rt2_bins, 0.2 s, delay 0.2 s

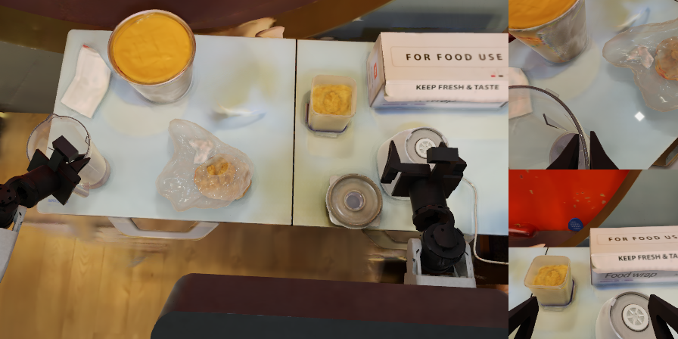R 448 -252 316, 94 0 -35, 0 -100 -1, 89. L 428 412 213, 62 -40 -67, -65 -75 -16, 9. Camera 160 42 1150, 27 1 -96, 4 -100 0

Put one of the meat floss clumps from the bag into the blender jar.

0 128 128 128 128 128 128 2 129 128 128 128 127 128 146
